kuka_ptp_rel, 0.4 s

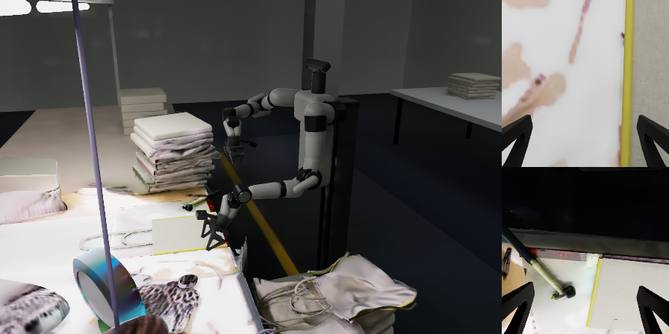R joints -4 73 -6 -141 -25 -49 -91, 314 -189 243, 3 0 -100, 6 100 1, 89. L joints -2 9 -2 -92 15 54 1, 558 190 68, 60 -10 -80, -6 -99 8, 89. Camera 938 1686 942, -33 -88 -34, -93 35 0

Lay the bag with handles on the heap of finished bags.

R: GRIP(88.9)
L: PTP_REL {A1 -2.44, A2 -3.14, A3 -6.80, A4 2.31, A5 -1.04, A6 5.04, A7 4.21}
L: GRIP(89.2)
